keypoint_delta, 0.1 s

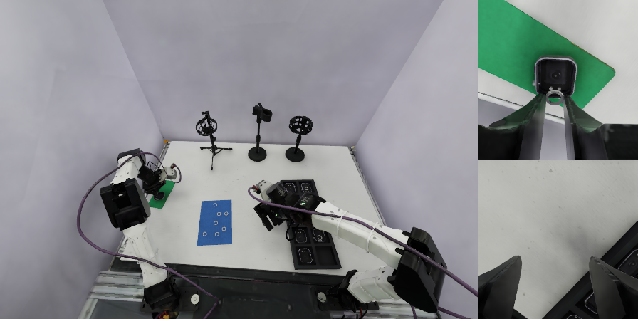R 102 713 326, -35 84 42, 77 0 64, 63. L -418 781 494, 26 96 9, 34 -1 -94, 16. Camera 832, -2 75 66, 100 3 0

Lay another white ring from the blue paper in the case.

R500500500497500497503500503 L500499496505498506510498496
